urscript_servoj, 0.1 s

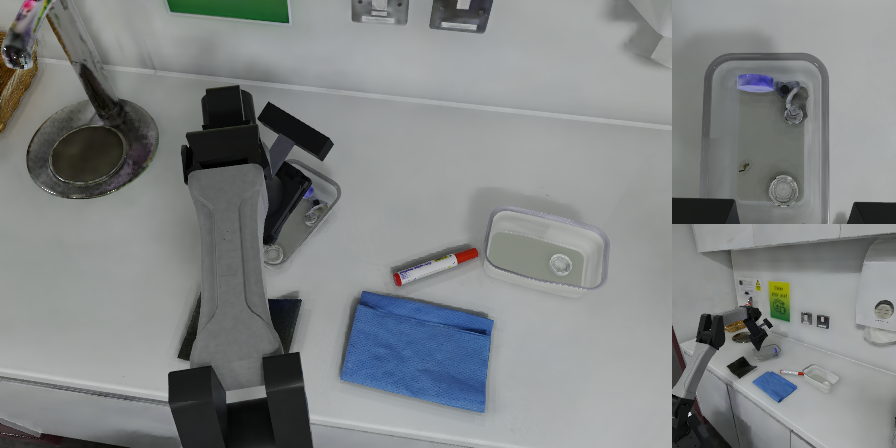R joints 22 140 136 -66 15 43, 492 177 90, 39 -13 -91, -39 -92 -4, 21. Camera 152 6 750, 49 11 -86, 21 -98 0
servoj([0.3756, 2.4518, 2.3736, -1.1571, 0.2659, 0.7443])
rq_move(183)

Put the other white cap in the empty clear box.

servoj([0.3952, 2.4524, 2.3786, -1.1587, 0.2686, 0.7671])
rq_move(185)
